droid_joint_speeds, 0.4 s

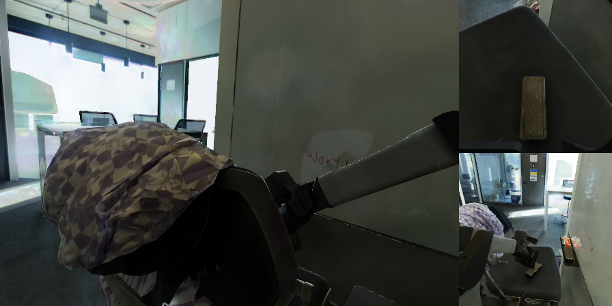R joints -7 95 58 -14 13 12, 389 -77 84, 59 -30 -75, -41 -91 4, 74. Camera 117 395 434, 67 -73 -15, -73 -68 7

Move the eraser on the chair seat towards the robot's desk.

done
